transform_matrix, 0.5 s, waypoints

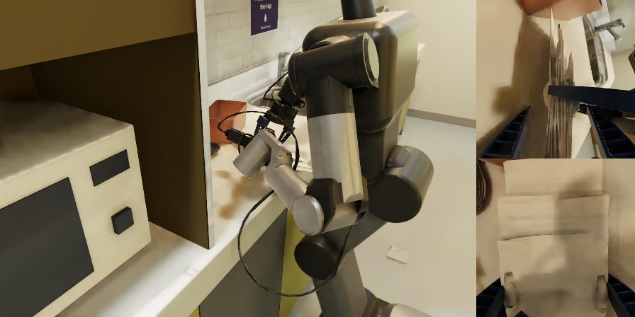R 281 -77 34, 32 33 -89, -32 -85 -43, 100. L 272 -38 47, 41 -84 -37, -13 -45 88, 66. Camera -229 878 554, 48 -74 -47, -84 -55 0
right matrix: 0.892 -0.323 0.317 0.281 -0.423 -0.845 0.327 -0.077 0.162 -0.426 -0.890 0.034; gripper: 0.100
left matrix: 0.905 -0.128 0.406 0.272 0.312 -0.451 -0.836 -0.038 0.290 0.883 -0.368 0.047; gripper: 0.066

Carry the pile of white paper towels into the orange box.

right gripper: 0.088
left matrix: 0.906 -0.127 0.404 0.271 0.310 -0.452 -0.837 -0.039 0.289 0.883 -0.370 0.047; gripper: 0.012
